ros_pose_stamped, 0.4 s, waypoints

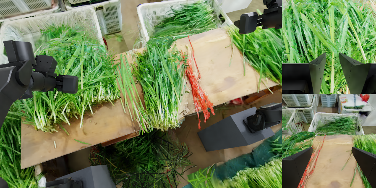R 349 -408 277, 76 -1 -65, -1 -100 0, 86. L 388 342 161, 47 -12 -87, -40 -91 -9, 28. Camera 19 134 656, 40 -14 -91, -32 -95 0
right_pose: {position: {x: 0.3493, y: -0.4082, z: 0.2765}, orientation: {x: 0.908, y: -0.007, z: 0.418, w: 0.003}}
right_gripper: {position: 0.0860}
left_pose: {position: {x: 0.3885, y: 0.3417, z: 0.1608}, orientation: {x: 0.945, y: -0.208, z: 0.251, w: 0.006}}
left_gripper: {position: 0.0280}

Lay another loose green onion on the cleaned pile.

right_pose: {position: {x: 0.3494, y: -0.4083, z: 0.2768}, orientation: {x: 0.908, y: -0.007, z: 0.418, w: 0.003}}
left_pose: {position: {x: 0.3886, y: 0.3420, z: 0.1587}, orientation: {x: 0.945, y: -0.208, z: 0.251, w: 0.006}}
left_gripper: {position: 0.0025}
